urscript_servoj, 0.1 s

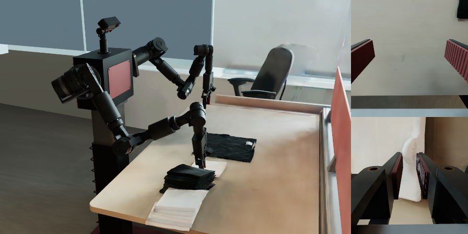R joints -56 83 107 -85 34 111 21, 523 -162 36, 0 33 -94, 0 -94 -33, 17. L joints 51 72 -96 -112 -49 143 -50, 365 463 131, -3 -2 -100, 2 -100 2, 86. Camera 936 -1677 868, -32 88 -34, 94 34 0
servoj([-0.9802, 1.4520, 1.8655, -1.4835, 0.5957, 1.9418, 0.3632]) # right
rq_move(203) # right
servoj([0.8924, 1.2636, -1.6826, -1.9627, -0.8529, 2.4879, -0.8768]) # left
rq_move(0) # left

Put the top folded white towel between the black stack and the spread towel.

servoj([-0.9617, 1.4585, 1.8589, -1.4809, 0.5898, 1.9489, 0.3765]) # right
rq_move(127) # right
